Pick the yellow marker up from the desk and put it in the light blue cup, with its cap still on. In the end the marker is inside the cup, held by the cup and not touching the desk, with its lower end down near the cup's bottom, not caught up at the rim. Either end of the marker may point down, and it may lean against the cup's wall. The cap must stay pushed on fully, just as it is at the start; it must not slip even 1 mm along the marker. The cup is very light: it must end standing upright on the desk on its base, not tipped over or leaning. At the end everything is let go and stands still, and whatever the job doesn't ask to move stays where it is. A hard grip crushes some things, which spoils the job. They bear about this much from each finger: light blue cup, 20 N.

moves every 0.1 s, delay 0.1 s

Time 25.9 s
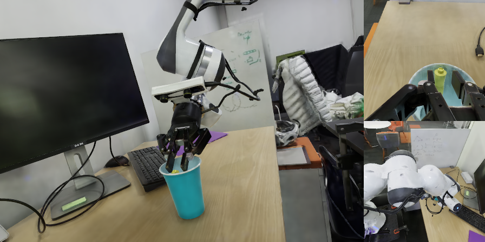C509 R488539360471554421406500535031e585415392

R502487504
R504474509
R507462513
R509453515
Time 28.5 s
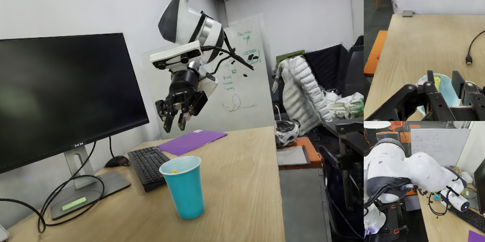C509 R491519368471554421406501535031e595404389

hold
hold
hold
hold
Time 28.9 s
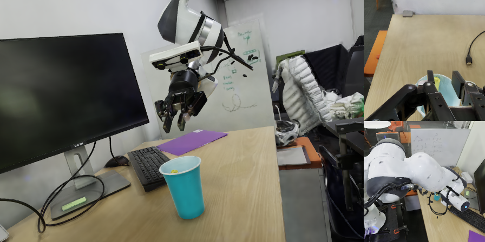C509 R491519368471554421406501535031e594404389

hold
hold
hold
hold
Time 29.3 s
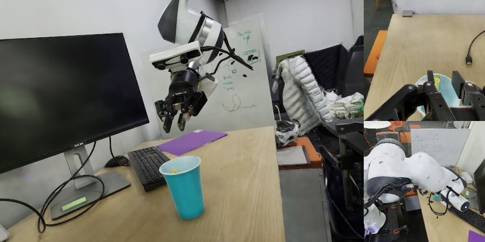C509 R491519368471554421406501535031e594404389

done
